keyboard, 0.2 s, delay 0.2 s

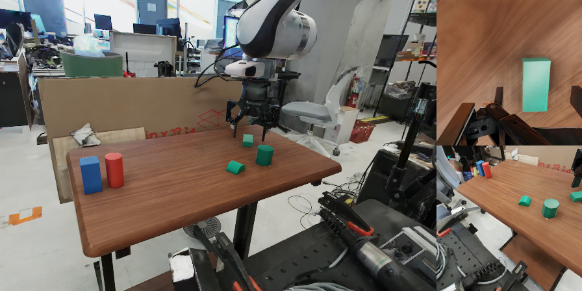R 109 255 665, 0 100 -3, 99 0 -14, 76. Camera 275, 3 40 92, 100 -8 0

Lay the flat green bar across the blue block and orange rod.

> f1 x61
